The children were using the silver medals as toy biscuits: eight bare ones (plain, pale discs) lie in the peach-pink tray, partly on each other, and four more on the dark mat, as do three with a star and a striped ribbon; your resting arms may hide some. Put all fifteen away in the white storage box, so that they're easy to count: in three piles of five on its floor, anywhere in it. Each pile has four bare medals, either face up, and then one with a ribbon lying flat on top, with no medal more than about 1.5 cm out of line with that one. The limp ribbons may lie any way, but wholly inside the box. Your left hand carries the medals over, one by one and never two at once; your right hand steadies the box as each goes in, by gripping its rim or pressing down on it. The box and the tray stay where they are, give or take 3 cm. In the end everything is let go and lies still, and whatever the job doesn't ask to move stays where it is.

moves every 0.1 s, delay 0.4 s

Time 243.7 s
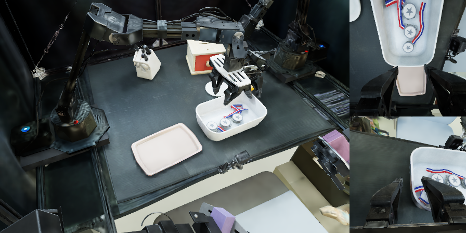C547 R579658413528552419412480457033 L539637389500600500545500410047

R500495500
R502492501
R503482501
R504474502
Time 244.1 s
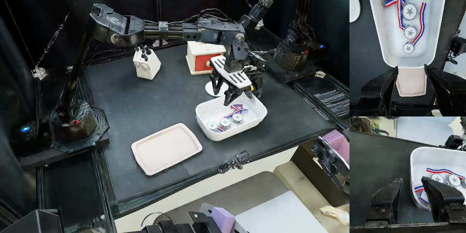C547 R579658413528552419412480457033 L540638390499600500544500410047

R506469503
R508466504
R508473504
R506480504
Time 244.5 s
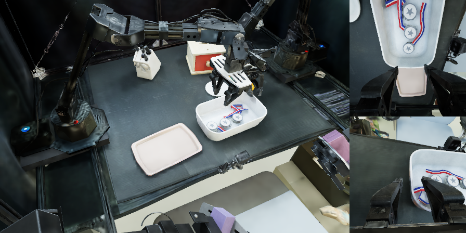C547 R579655413527552419411481458033 L540638390499600500545500410047

R504489503
R502495502
R501498501
hold
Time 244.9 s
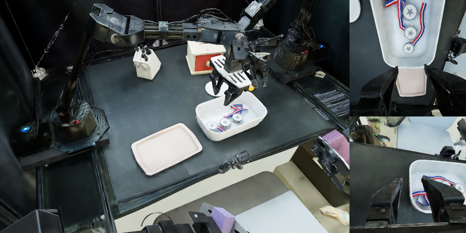C547 R581645414528552419412480457033 L540638390499600500545500410047

hold
hold
hold
hold
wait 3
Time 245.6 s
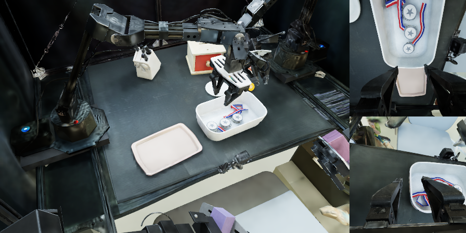C547 R581643414528552419412480457033 L540638390500600500545500410047

hold
hold
hold
hold
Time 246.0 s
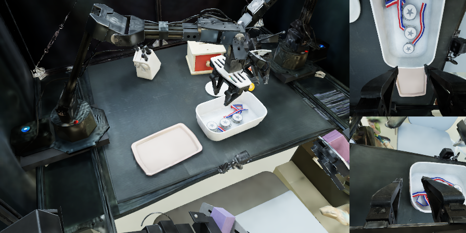C547 R581642414528552419412480457033 L540638390500600500545500410047

hold
hold
hold
hold
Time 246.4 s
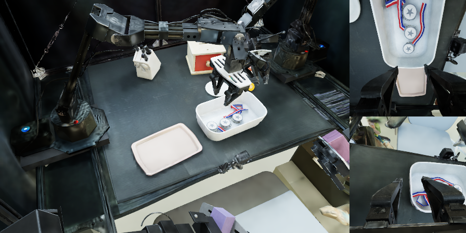C547 R581642414528552419412480457033 L540638390500600500545500410047

hold
hold
hold
hold
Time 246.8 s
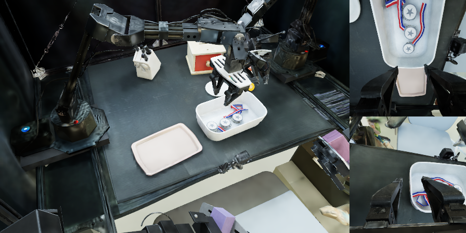C547 R581642414528552419412480457033 L540638390500600500545500410047

done
